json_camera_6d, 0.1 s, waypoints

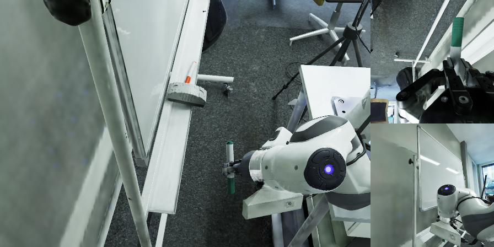R 121 111 832, -30 11 95, -95 9 -31, 18. Camera 846, 0 -65 -76
{"arm": {"position": [0.121, 0.111, 0.832], "rotation": [0.120, 0.990, -0.079, -0.946, 0.089, -0.312], "gripper": 0.018}}

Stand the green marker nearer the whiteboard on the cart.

{"arm": {"position": [0.184, 0.106, 0.817], "rotation": [0.073, 0.992, 0.104, -0.959, 0.098, -0.265], "gripper": 0.000}}
